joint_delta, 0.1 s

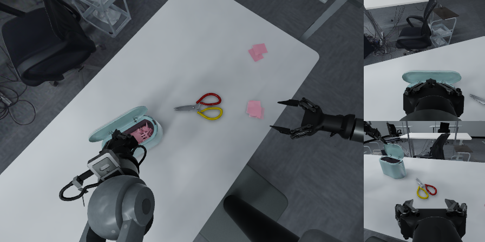R joints 45 -61 -107 138 41 -19 -18, 305 -318 174, 79 25 -56, 30 -95 -1, 89. L joints -50 -61 99 -94 -134 13 -36, 645 63 228, 65 -19 -74, -28 -96 0, 0. Camera 444 -1 755, 14 -16 -98, -75 -66 0

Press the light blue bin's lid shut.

L525507508484580393503500
